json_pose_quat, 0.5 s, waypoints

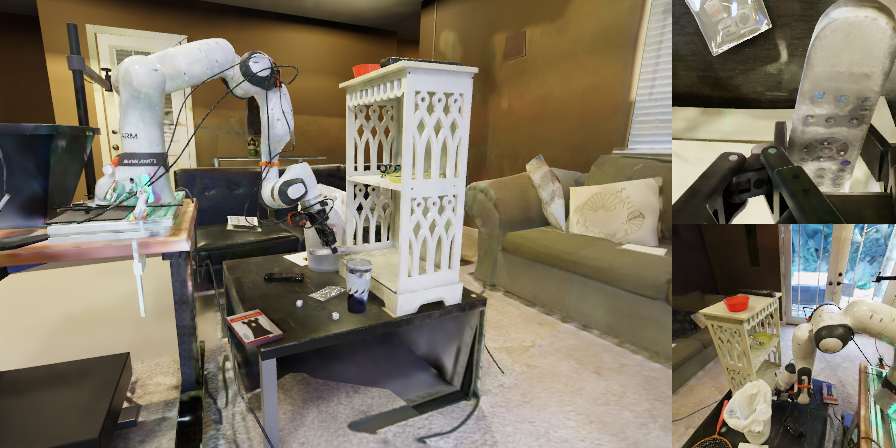R 580 69 135, 37 -5 -93, -6 99 -8, 47. Camera 184 -1166 517, 31 93 -21, 95 -32 0
{"arm": {"position": [0.580, 0.069, 0.135], "rotation": [0.185, -0.039, 0.981, -0.034], "gripper": 0.047}}

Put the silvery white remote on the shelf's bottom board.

{"arm": {"position": [0.689, 0.027, 0.130], "rotation": [0.222, -0.045, 0.974, -0.005], "gripper": 0.008}}
